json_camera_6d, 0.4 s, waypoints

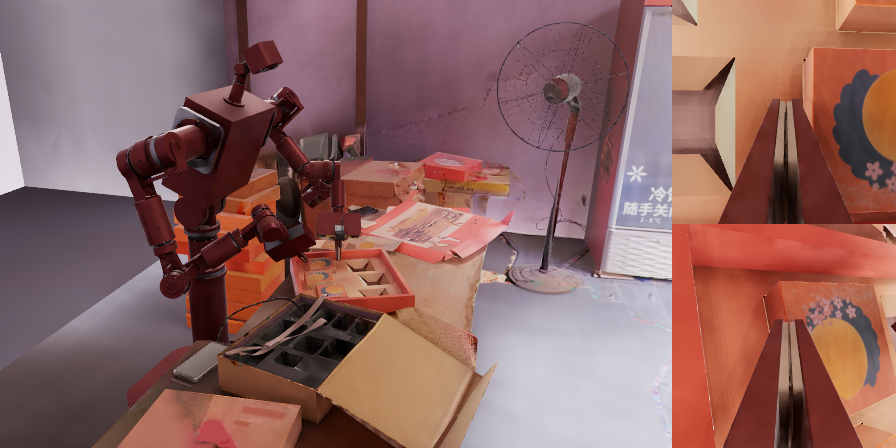R -101 108 1955, 39 49 78, 89 -41 -19, 0. L 8 105 1975, 1 100 -8, -98 -1 -17, 0. Camera 846, 0 -94 -34
{"right": {"position": [-0.101, 0.108, 1.955], "rotation": [-0.222, -0.771, 0.597, 0.892, -0.407, -0.194], "gripper": 0.000}, "left": {"position": [0.008, 0.105, 1.975], "rotation": [0.173, -0.084, -0.981, -0.985, -0.010, -0.173], "gripper": 0.000}}

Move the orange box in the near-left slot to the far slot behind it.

{"right": {"position": [-0.103, 0.111, 1.956], "rotation": [-0.224, -0.770, 0.598, 0.892, -0.410, -0.193], "gripper": 0.000}, "left": {"position": [0.005, 0.108, 1.976], "rotation": [0.172, -0.088, -0.981, -0.985, -0.009, -0.172], "gripper": 0.000}}
